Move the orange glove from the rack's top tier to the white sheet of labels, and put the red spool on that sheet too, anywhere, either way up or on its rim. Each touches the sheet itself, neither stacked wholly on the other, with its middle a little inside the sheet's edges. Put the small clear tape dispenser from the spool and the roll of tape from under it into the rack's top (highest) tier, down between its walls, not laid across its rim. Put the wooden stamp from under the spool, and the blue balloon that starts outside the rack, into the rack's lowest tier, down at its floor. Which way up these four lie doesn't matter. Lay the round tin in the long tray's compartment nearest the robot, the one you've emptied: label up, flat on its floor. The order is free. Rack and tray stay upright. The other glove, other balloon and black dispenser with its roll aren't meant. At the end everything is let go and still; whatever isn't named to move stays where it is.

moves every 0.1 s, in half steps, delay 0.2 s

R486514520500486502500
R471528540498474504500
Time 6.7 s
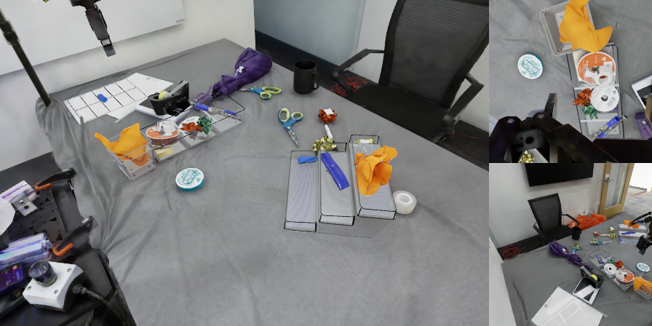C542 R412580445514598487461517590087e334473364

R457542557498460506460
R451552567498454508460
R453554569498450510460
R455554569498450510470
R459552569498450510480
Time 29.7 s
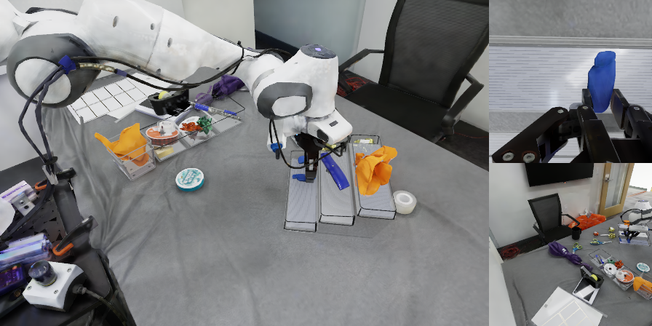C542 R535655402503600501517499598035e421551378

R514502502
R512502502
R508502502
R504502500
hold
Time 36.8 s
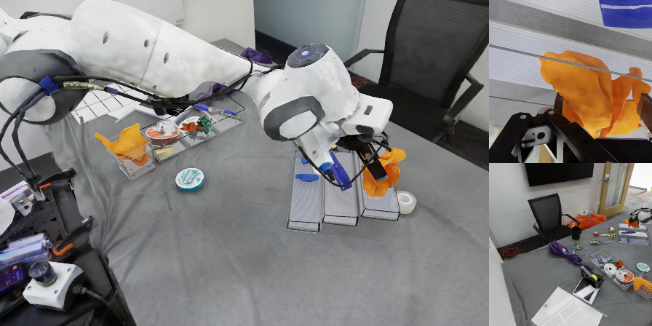C542 R570632385553584506491499600064e423551368

R504514504498498500460
R504512504498500500460
R502510498500500500466
R498512492498500502475
R496518488498502502486
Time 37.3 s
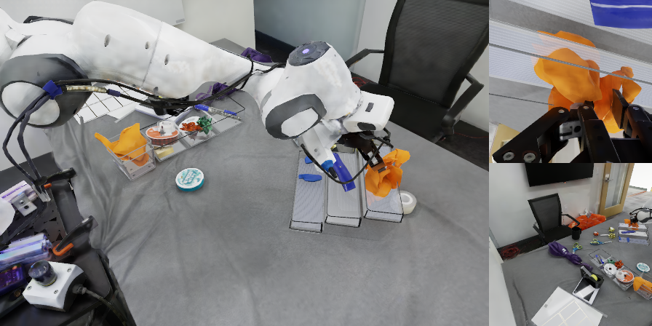C542 R571632386554584506490500599019e423552369

R496512488498502502488
R496512490498502502489
R494512490500502502489
R494512490
R494512490
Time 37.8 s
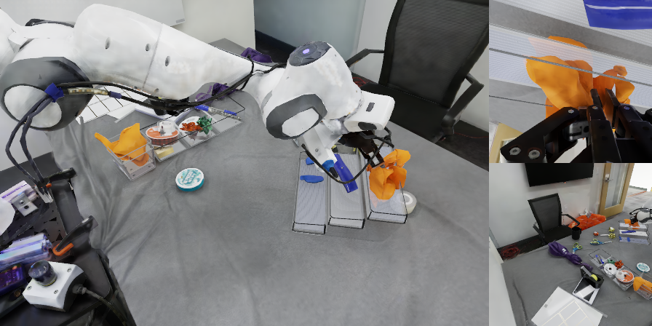C542 R572632386554584506490500599011e423552369

R494512490
R494512490
R488482490
R480454490
R476416490
R470380490
R472392494500500502492
R472416498500500502495
R472444500
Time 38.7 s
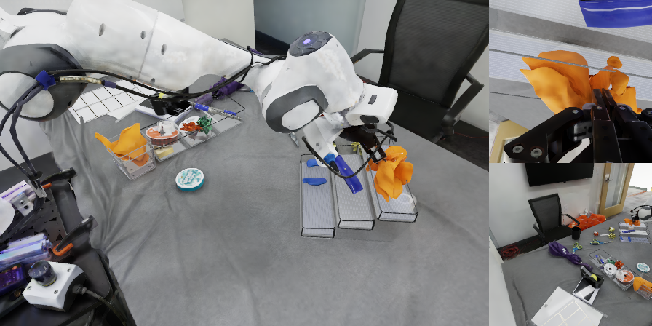C542 R571624385554584505490500600003e423547368

R474462502
R478472504
R480474506
R482478506
R482488504
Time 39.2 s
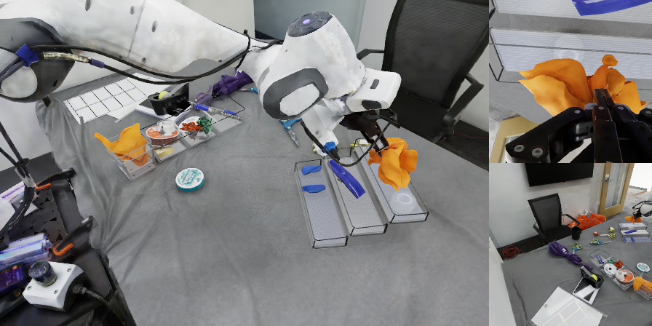C542 R570618384554584505490500600002e421539368

R480504504
R480520504
R486526504
R494520502
R500510502
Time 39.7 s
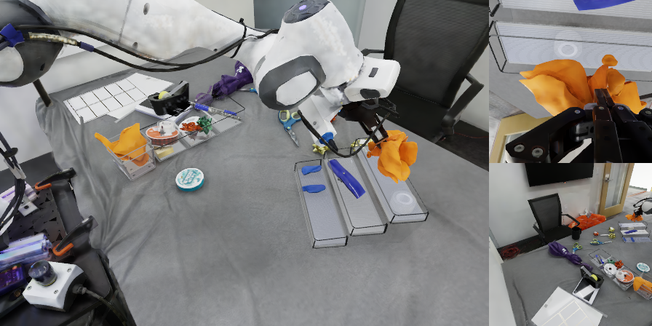C542 R568615385554584505490500599001e420534368

R504500502
R506496502
R506498502
R506498502
R506498502
R506498502
R506498500
R506500500
R504502500
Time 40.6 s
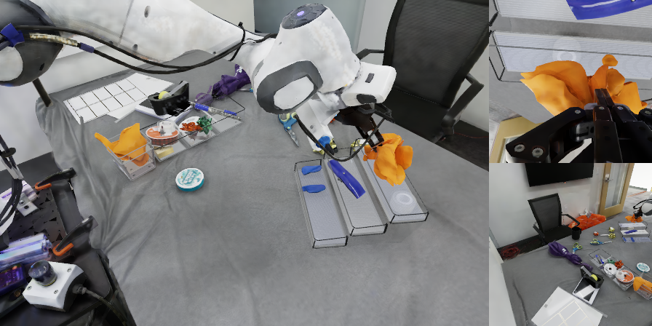C542 R567617385553584506490500599001e420534368

R502504500
R502504500
R502504500
R502504500
hold
hold
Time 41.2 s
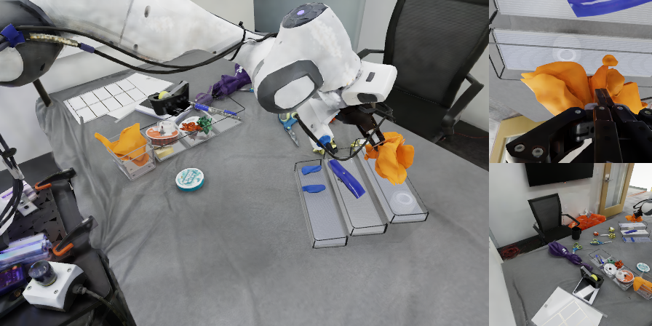C542 R568616385554584506490500600001e420535368

hold
hold
hold
hold
hold
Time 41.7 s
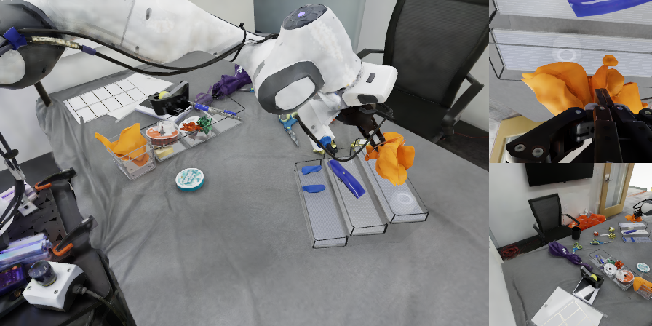C542 R568617385554584506490499600001e421535368

hold
R488474508
R478448516
R454446531498496502499
R427452543498494504499
R405466549498494504500
R393476550500494504499
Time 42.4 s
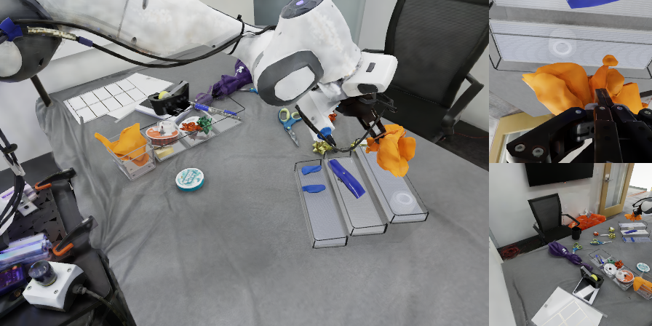C542 R567612388554584506489500599000e419532369

R387482548500494502499
R383484544498494502499
R381486542
R381484542498496502499
R381484538498496502500
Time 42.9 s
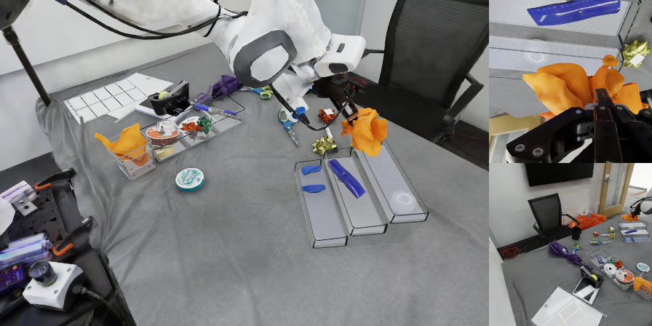C542 R553608401553585509484499599000e413517373

R383484534498496502500
R386484532498496500500
R388484532498496500500
R388486532498496500500
R387488534500496498500
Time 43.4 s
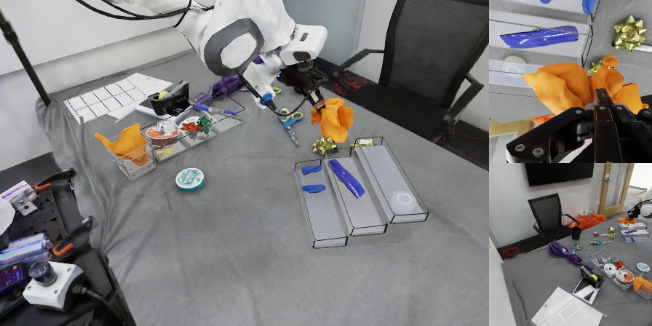C542 R538608413551586511480500598000e405506377

R390488532500496498500
R390488532500496498500
R392488532500494498500
R394488532
R393488534500496498500
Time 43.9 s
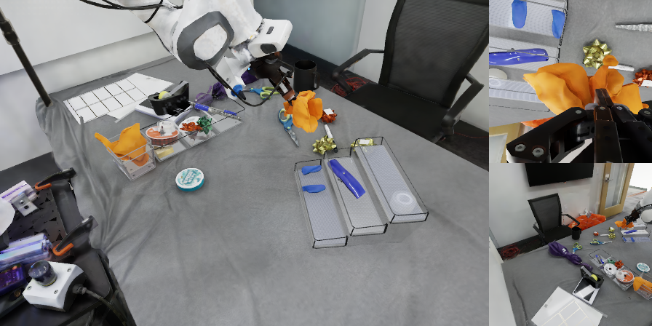C542 R522608424550586512476500597000e397498381

R393488534500496498500
R395486534500496498500
R397486534502494498500
R397486534
R400486533502494498500
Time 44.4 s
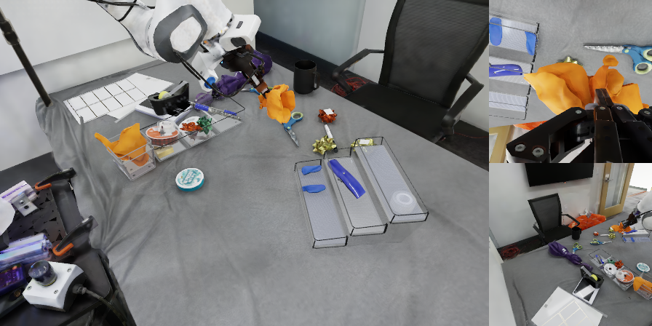C542 R508608434549586513473501596000e390493385

R400486533
R397486534504494500500
R399486535504496500500
R399488535504494500500
R401488535504494498500
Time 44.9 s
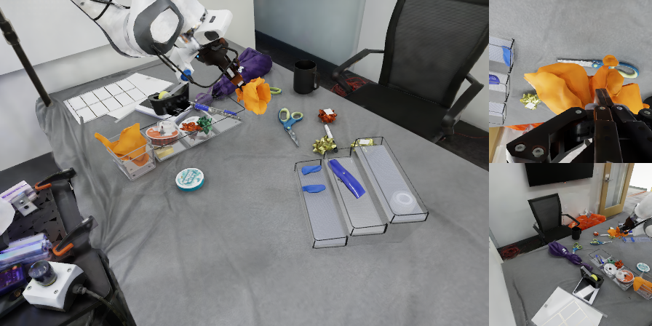C542 R491608445549586515468502595000e381489390

R401488537504494498500
R401488537504496500500
R401488539506496500500
R403488537506494500500
R403490537506494500500
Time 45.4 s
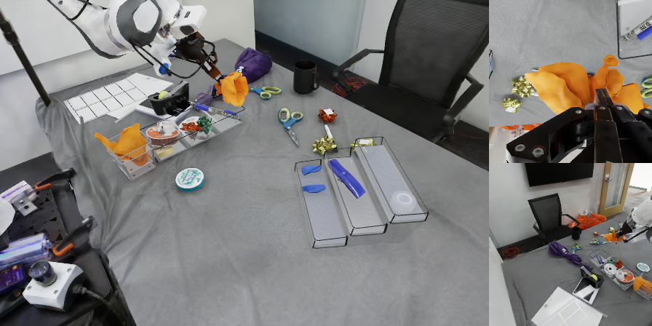C542 R476608456549586516465503593000e372487394

R403492537506494502500
R405492537506494502500
R403492539506494502500
R405492537506494502500
R405492537506494504500
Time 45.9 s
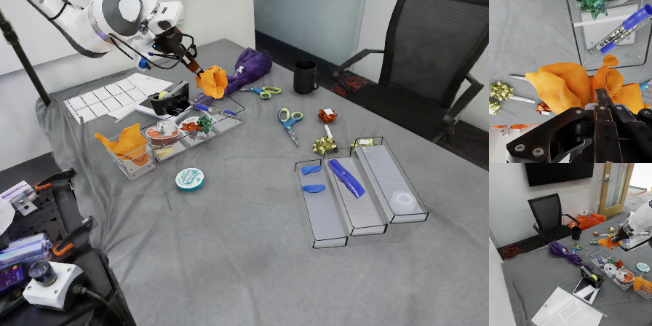C542 R461608467549585518461503592000e364485397

R405494537504494504500
R405494535504496504500
R408494533502496504500
R405494535502496504500
R407494535502496504500
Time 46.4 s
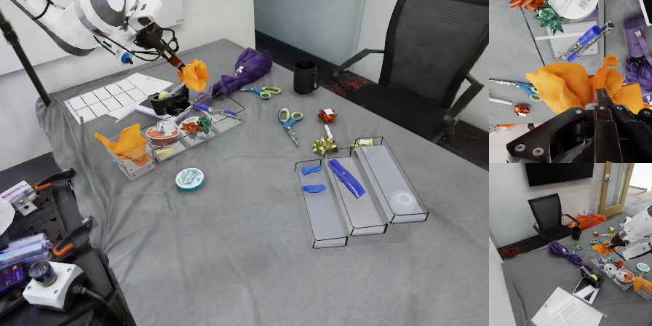C542 R446607478548585522456502590000e357484399

R410496533502496504500
R412496533502496504500
R411496535502494504500
R415496535502494504500
R417496537502494504500
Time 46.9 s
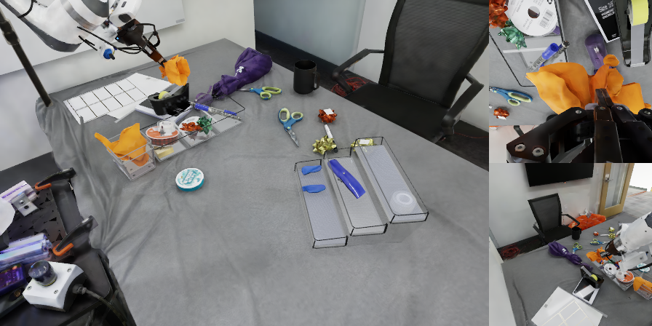C542 R432608487547585524453501588000e351484401

R417496541
R417498543502496502500
R417500547502496502500
R417504549500494502500
R421508549
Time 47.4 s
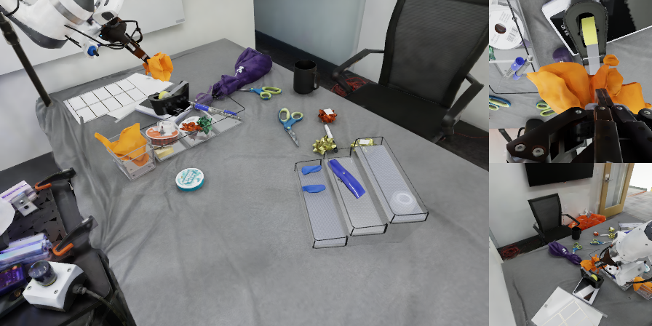C542 R415608498545585527449500586000e346484402

R423512549500496500500
R425518551500496500500
R425520549500496500500
R427526551500496500500
R427530551500496502500
